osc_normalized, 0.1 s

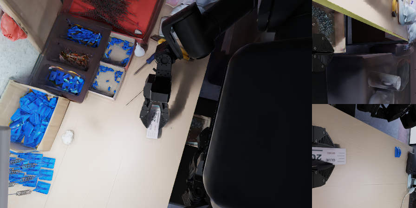R 205 -38 28, -8 68 -73, 99 13 0, 36. L 6 -68 -55, -4 -85 -53, -100 5 0, 2. Camera 178 30 772, 5 -18 -98, -97 -25 0

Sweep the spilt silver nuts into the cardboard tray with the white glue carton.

[-0.064, -0.008, 0.000, 0.000, 0.000, 0.000, 0.55, 0.000, 0.000, 0.000, 0.000, 0.000, 0.000, 1.00]
